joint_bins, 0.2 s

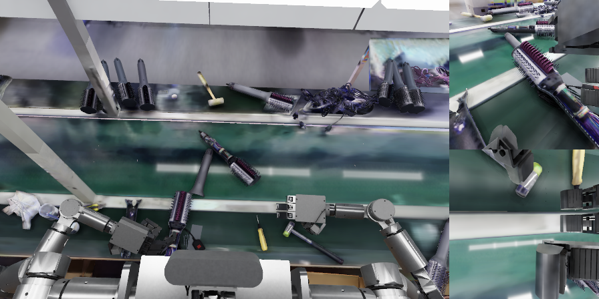R joints -98 50 -104 114 109 -60 83, 316 -298 109, 7 -3 -100, -57 -82 -2, 47, tips -59 -62 139, -70 -116 136, -46 -136 136, -6 -90 64. L joints -82 -42 -86 108 -119 -93 -43, 243 260 109, 55 -3 -83, -3 -100 2, 107, tips -59 57 143, -85 175 130, -64 204 126, -11 105 32. Camera -14 -9 1227, 48 -1 -87, 3 -100 2

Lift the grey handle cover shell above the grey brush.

128 128 128 128 128 128 128 102 128 128 128 128 128 128 128 128 128 128 128 128 133 133 123 123 122 125 135 215 128 128 128 128 129 128 128 128 128 128 128 128
